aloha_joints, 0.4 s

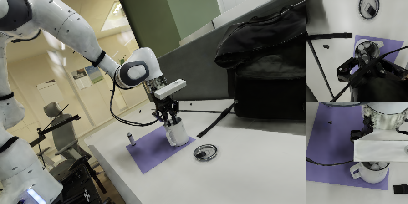R joints -26 28 11 -123 -9 151 -93, 549 -140 88, 0 0 -100, -100 9 0, 28. Camera 189 -700 352, 48 85 -20, 76 -52 -39
[-0.455, 0.495, 0.200, -2.154, -0.161, 2.629, -1.625, 0.32]

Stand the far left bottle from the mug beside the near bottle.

[-0.455, 0.495, 0.200, -2.154, -0.161, 2.624, -1.624, 0.00]
